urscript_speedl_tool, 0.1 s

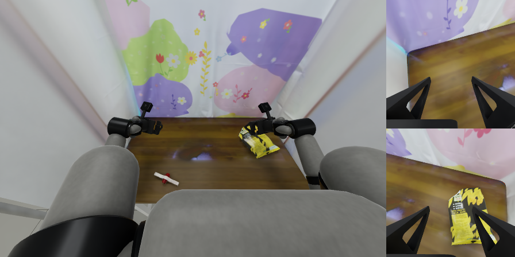R 332 461 466, -22 67 70, 95 0 30, 89. L -208 461 466, 23 67 70, 95 0 -31, 88. Base. Camera 638, 1 72 69, 100 -1 0

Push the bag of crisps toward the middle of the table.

speedl(in_tool([0.000, 0.000, 0.000, 0.00, 0.00, 0.00]), a=5) # right
rq_move(2) # right
speedl(in_tool([0.000, 0.000, 0.000, 0.00, 0.00, 0.00]), a=5) # left
rq_move(5) # left
set_base([0.050, 0.003, 0.00])
